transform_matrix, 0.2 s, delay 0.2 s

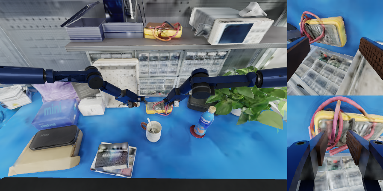R 536 -152 88, 36 21 -91, -19 97 15, 29. L 520 18 103, 32 -57 -76, 23 82 -52, 72. Base. Camera 19 0 644, 73 1 -68, 1 -100 0
right matrix: -0.912 -0.192 0.362 0.536 -0.121 0.970 0.210 -0.152 -0.391 0.148 -0.908 0.088; gripper: 0.029
left matrix: -0.920 0.232 0.315 0.520 0.010 0.819 -0.574 0.018 -0.391 -0.525 -0.756 0.103; gripper: 0.072
base: 0.000 0.000 0.000

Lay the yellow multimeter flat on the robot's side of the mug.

right matrix: -0.965 -0.146 0.220 0.547 -0.055 0.927 0.372 -0.162 -0.258 0.347 -0.902 0.105; gripper: 0.054
left matrix: -0.920 0.230 0.317 0.541 0.008 0.819 -0.573 -0.014 -0.392 -0.525 -0.756 0.089; gripper: 0.066
